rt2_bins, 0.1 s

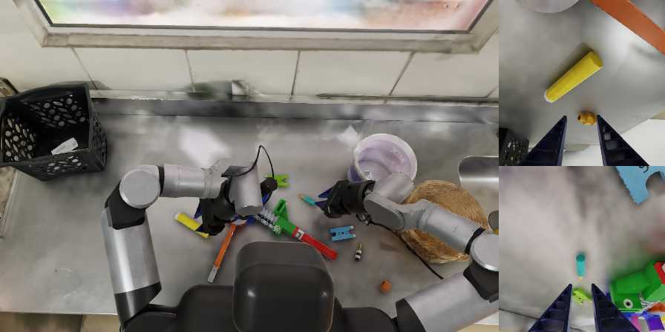R 390 -191 56, 22 36 -91, -87 50 -1, 24. L 297 174 86, -10 46 -88, -98 -22 0, 36. Camera 7 32 1181, 40 0 -92, 3 -100 1

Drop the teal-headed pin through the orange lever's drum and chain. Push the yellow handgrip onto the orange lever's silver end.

0 128 128 128 131 127 129 196 130 130 130 128 127 153 163
